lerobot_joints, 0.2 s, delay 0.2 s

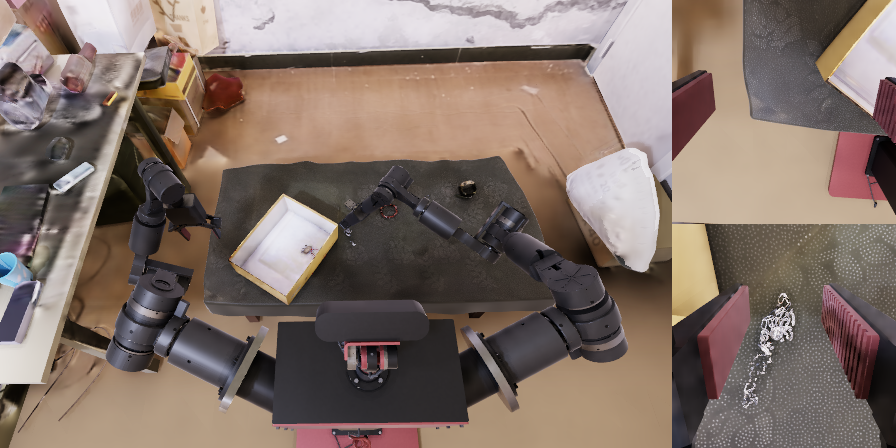R joints -44 86 62 -73 30 76 10, 527 20 70, 29 27 -92, 69 -72 1, 42. L joints 50 71 -97 -112 -48 142 -50, 383 467 245, 2 -2 -100, 4 -100 2, 86. Camera -170 39 1327, 48 2 -88, -1 -100 -2
{"right_j1.pos": -44.1, "right_j2.pos": 86.0, "right_j3.pos": 62.4, "right_j4.pos": -73.2, "right_j5.pos": 30.3, "right_j6.pos": 76.3, "right_j7.pos": 10.1, "right_grip.pos": 49, "left_j1.pos": 49.8, "left_j2.pos": 71.0, "left_j3.pos": -96.6, "left_j4.pos": -112.3, "left_j5.pos": -47.7, "left_j6.pos": 141.8, "left_j7.pos": -50.4, "left_grip.pos": 100}

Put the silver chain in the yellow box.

{"right_j1.pos": -44.4, "right_j2.pos": 86.1, "right_j3.pos": 62.3, "right_j4.pos": -72.6, "right_j5.pos": 30.3, "right_j6.pos": 75.5, "right_j7.pos": 9.6, "right_grip.pos": 51, "left_j1.pos": 49.8, "left_j2.pos": 71.0, "left_j3.pos": -96.6, "left_j4.pos": -112.3, "left_j5.pos": -47.7, "left_j6.pos": 141.8, "left_j7.pos": -50.4, "left_grip.pos": 100}
